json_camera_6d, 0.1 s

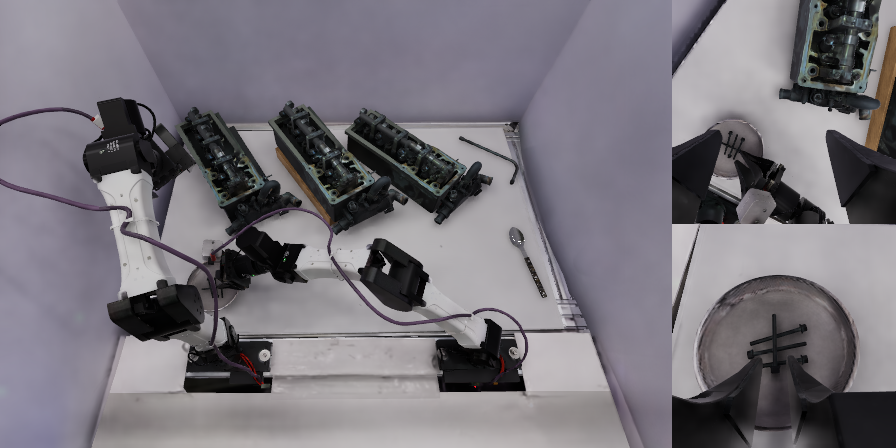R -298 147 954, -91 28 30, -10 -86 51, 22. L -365 -97 807, -26 -8 96, 75 -65 14, 86. Camera 963, -1 -49 -87
{"right": {"position": [-0.298, 0.147, 0.954], "rotation": [-0.398, -0.432, -0.810, -0.097, -0.858, 0.505], "gripper": 0.022}, "left": {"position": [-0.365, -0.097, 0.807], "rotation": [-0.613, -0.757, -0.228, 0.747, -0.649, 0.144], "gripper": 0.086}}

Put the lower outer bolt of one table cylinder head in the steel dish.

{"right": {"position": [-0.288, 0.123, 0.922], "rotation": [-0.396, -0.441, -0.806, -0.092, -0.854, 0.512], "gripper": 0.022}, "left": {"position": [-0.365, -0.097, 0.807], "rotation": [-0.613, -0.757, -0.228, 0.747, -0.648, 0.145], "gripper": 0.086}}
